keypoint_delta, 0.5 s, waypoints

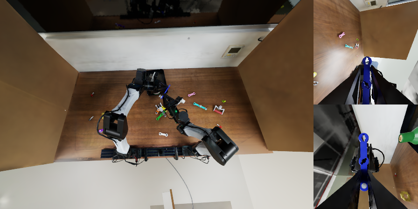R 43 648 315, -51 -17 84, -24 97 5, 14. L 52 646 377, 96 26 5, 26 -96 -4, 24. Camera 910, -1 93 37, 100 1 0

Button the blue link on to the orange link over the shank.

R499499500498512502504484500 L494498500499503498502495498
